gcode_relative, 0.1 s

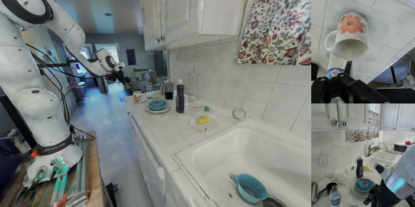R 495 366 175, 52 17 -84, -30 95 1, 88. Camera 217 -603 376, 46 80 -38, 85 -52 -7

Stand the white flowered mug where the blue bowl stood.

G91 G1 X-0.1 Y0.3 Z0.2 A0.2 B0.0 C0.1 S87.9
